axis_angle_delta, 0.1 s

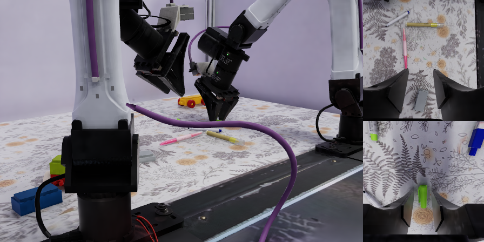R 347 -221 17, 48 2 -88, 3 -100 -1, 32. L 231 19 141, -1 -79 -61, -100 -1 3, 42. Camera -381 498 258, 75 -62 -24, -63 -77 0

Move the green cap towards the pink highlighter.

right gripper: 3.2
left position: 0.6 -0.4 0.5; rotation: -0.54 -0.81 -0.25 1.6; gripper: 4.3
